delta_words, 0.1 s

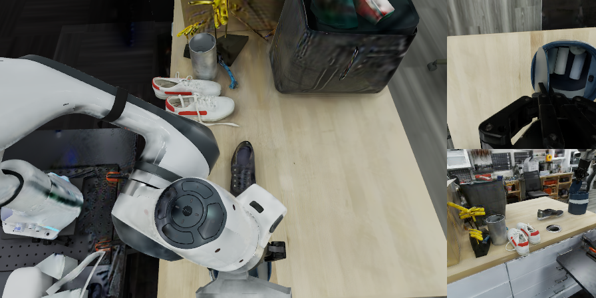R 62 606 68, 29 96 -3, -96 29 1, 4. Camera 845, -1 89 46, 100 1 0

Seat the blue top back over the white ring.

R left 13 down 14 away 2 ccw 1 tipright 2 close 4
